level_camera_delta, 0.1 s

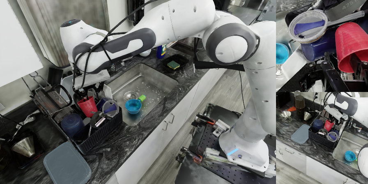R -215 555 496, 3 100 -8, -89 -1 -46, 36. Camera 784, 0 72 69, 100 0 0

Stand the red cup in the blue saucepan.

R500503500500500502464
